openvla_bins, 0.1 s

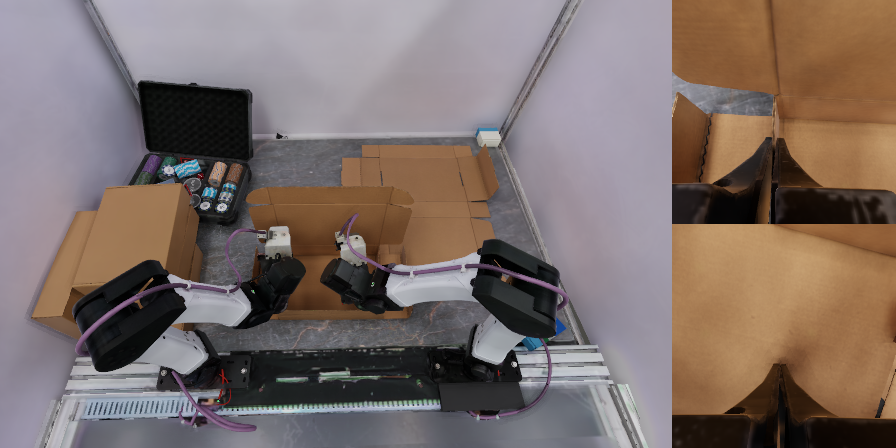R 33 158 905, -18 -13 97, 97 -20 16, 0. L -138 91 912, -5 -55 84, 100 -4 4, 1. Camera 866, 1 -54 -84

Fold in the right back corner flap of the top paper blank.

128 128 128 128 129 127 0 128 128 128 128 128 128 0
